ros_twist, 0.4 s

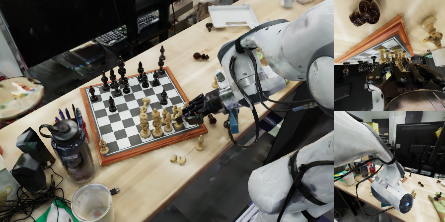R 414 -36 70, 59 54 -60, -57 80 16, 33. Camera -16 432 798, 49 -46 -74, -69 -73 0

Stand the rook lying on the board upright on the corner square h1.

twist: {linear: {x: -0.018, y: -0.016, z: 0.031}, angular: {x: 0.00, y: 0.00, z: 0.00}}
gripper: {position: 0.033}
